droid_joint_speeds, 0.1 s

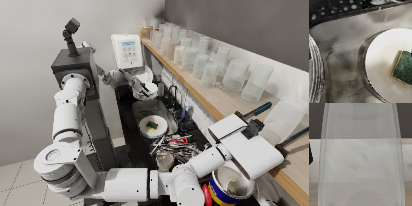R joints -6 8 8 -64 52 -29 40, 601 -773 822, 91 0 41, 0 -100 0, 93. L joints 52 80 -23 -107 -5 88 -57, 481 183 335, 65 -18 -74, -26 -97 1, 94. Camera 180 -932 1083, 25 76 -60, 95 -31 0

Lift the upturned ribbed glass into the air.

[-0.02, 0.00, -0.01, 0.01, 0.00, 0.00, -0.03, 0.00, 0.00, 0.00, 0.00, 0.00, 0.00, 0.00, 0.00, 0.00]
